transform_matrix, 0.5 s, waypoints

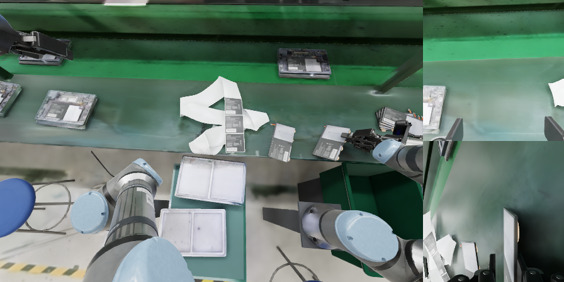R 348 -501 56, 41 71 -57, -28 -50 -82, 24. L 370 441 431, 48 0 -88, -2 -100 -1, 87. Camera 51 15 753, 33 6 -94, 7 -100 -4
right matrix: 0.869 -0.282 0.406 0.348 -0.495 -0.497 0.713 -0.501 0.001 -0.820 -0.572 0.056; gripper: 0.024
left matrix: 0.877 -0.019 0.480 0.370 -0.022 -1.000 0.001 0.441 0.479 -0.011 -0.878 0.431; gripper: 0.087

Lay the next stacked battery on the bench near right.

right matrix: 0.869 -0.283 0.406 0.344 -0.495 -0.497 0.713 -0.505 0.000 -0.820 -0.572 0.041
